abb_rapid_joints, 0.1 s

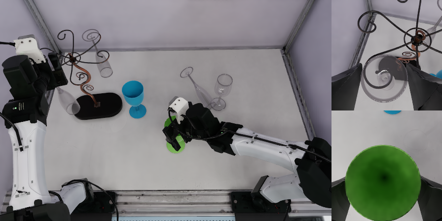R joints 52 76 43 -2 0 0, 231 -15 133, 51 64 -57, 78 -62 1, 89. L joints 13 61 71 -31 -1 0, 324 384 349, 91 22 -35, 24 -97 1, 69. Camera -184 2 958, 51 2 -86, 0 -100 -3
T_ROB_R: MoveAbsJ [51.6,76.1,42.6,-2.1,-0.2,0.2], vmax, fine, tool0;
T_ROB_R: g_MoveTo 89.5;
T_ROB_L: MoveAbsJ [12.5,60.9,71.2,-30.8,-0.8,0.0], vmax, fine, tool0;
T_ROB_L: g_MoveTo 68.8;

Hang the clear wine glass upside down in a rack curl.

T_ROB_R: g_MoveTo 87.8;
T_ROB_L: MoveAbsJ [12.5,60.8,71.1,-30.3,-1.2,-0.2], vmax, fine, tool0;
T_ROB_L: g_MoveTo 60.0;
